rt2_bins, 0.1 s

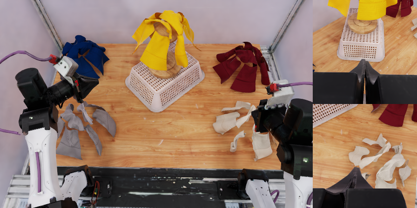R 191 -287 288, 87 16 -47, 18 -98 0, 0. L 279 238 335, 70 -70 -14, -70 -71 0, 0. Camera -170 13 951, 51 3 -86, 2 -100 -2

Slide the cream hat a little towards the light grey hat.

0 128 128 128 128 128 128 255 128 128 128 128 128 128 255
